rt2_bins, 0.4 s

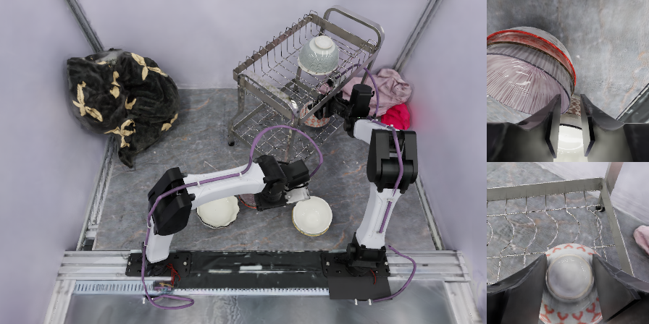R 564 -231 119, 74 62 -24, 64 -77 -1, 51. L 173 -15 93, 15 -4 -99, -97 -18 -14, 21. Camera -170 9 954, 50 3 -87, 1 -100 -3

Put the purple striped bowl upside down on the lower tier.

0 129 128 130 128 127 129 29 129 127 128 128 128 128 255
